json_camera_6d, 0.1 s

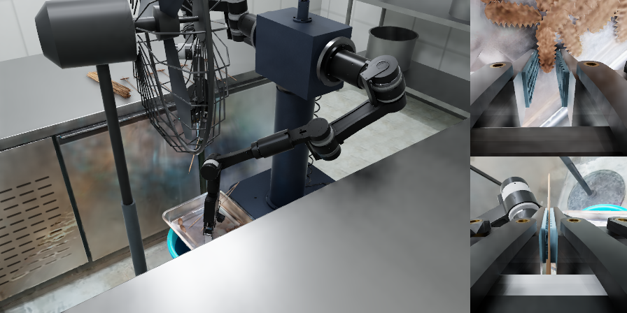R -124 -76 1494, 5 95 -31, -66 26 70, 1. L -101 323 1611, -9 89 45, -15 44 -89, 18. Camera 1522, 0 -83 -56
{"right": {"position": [-0.124, -0.076, 1.494], "rotation": [-0.749, -0.170, -0.640, -0.661, 0.261, 0.704], "gripper": 0.001}, "left": {"position": [-0.101, 0.323, 1.611], "rotation": [0.985, 0.149, -0.092, -0.149, 0.437, -0.887], "gripper": 0.018}}

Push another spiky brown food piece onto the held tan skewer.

{"right": {"position": [-0.124, -0.076, 1.494], "rotation": [-0.749, -0.170, -0.640, -0.661, 0.261, 0.704], "gripper": 0.000}, "left": {"position": [-0.105, 0.322, 1.612], "rotation": [0.985, 0.154, -0.080, -0.141, 0.439, -0.887], "gripper": 0.019}}
